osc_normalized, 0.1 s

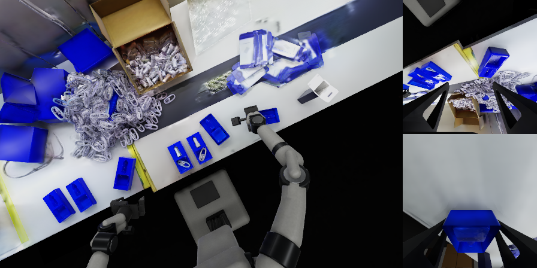R 429 -445 16, -5 -19 -98, 97 -26 0, 82. L 335 254 175, 34 -16 -93, 42 91 0, 89. Camera 380 -109 1079, 10 -5 -99, -44 -90 0

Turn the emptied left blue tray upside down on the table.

[-0.001, 0.002, 0.002, 0.000, 0.000, 0.000, -1.00, 0.000, 0.000, 0.000, 0.000, 0.000, 0.000, -1.00]
